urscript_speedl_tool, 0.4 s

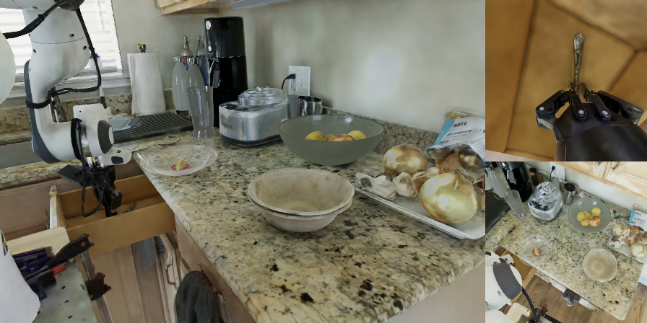R -432 503 906, 0 100 -1, -78 1 63, 22. Camera 360, -2 36 93, 100 5 0

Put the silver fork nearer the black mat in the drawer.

speedl(in_tool([0.000, 0.001, -0.192, 0.00, -0.01, 0.00]), a=5)
rq_move(191)
